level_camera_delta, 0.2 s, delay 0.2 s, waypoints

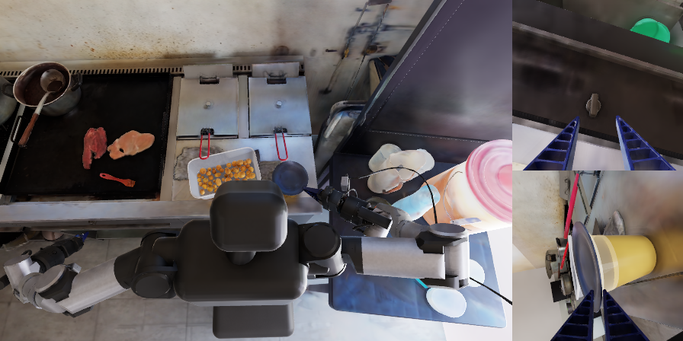R 192 994 296, -72 38 58, 30 93 -24, 13. L -730 1151 141, 6 85 53, -95 21 -24, 45. Camera 1279, 0 94 35, 100 0 0

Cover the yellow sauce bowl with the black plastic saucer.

R533486476499501500549 L501500499500500500500
